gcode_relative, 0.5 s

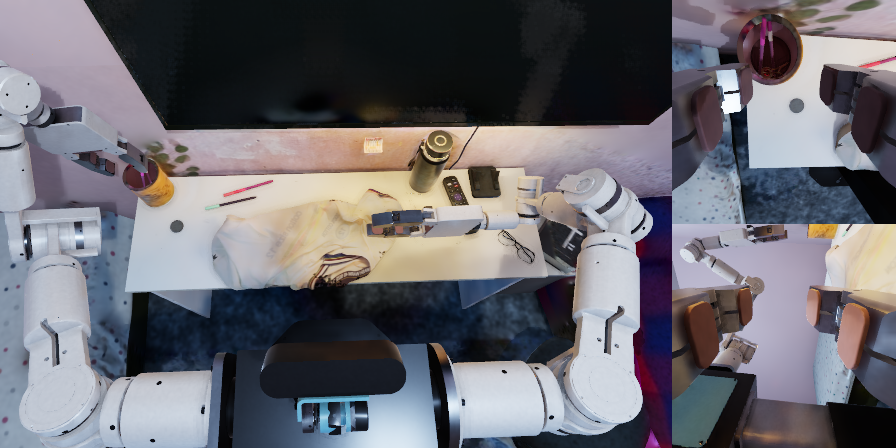R 416 -117 176, -5 99 9, 1 9 -100, 66. L 578 534 237, 14 -7 -99, 1 -100 8, 79. Camera 41 -1 1181, 36 -2 -93, -3 -100 0

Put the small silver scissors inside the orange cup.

M2
